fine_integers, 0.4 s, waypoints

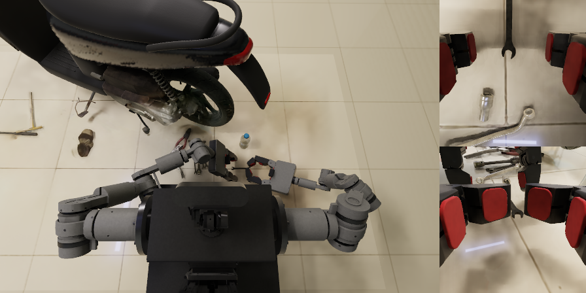R 352 -188 65, 35 86 -37, 93 -36 4, 2. L 352 -120 38, -2 -46 -89, -100 6 -1, 106. Camera -28 -15 1425, 36 -1 -93, 0 -100 1
35207,-18847,6454,-17918,-12611,-12576,196,35168,-12046,3812,18871,-20147,4639,10600

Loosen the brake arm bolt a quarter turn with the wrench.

35196,-18841,6451,-17916,-12613,-12574,0,35754,-11864,3815,18894,-20228,4710,10600
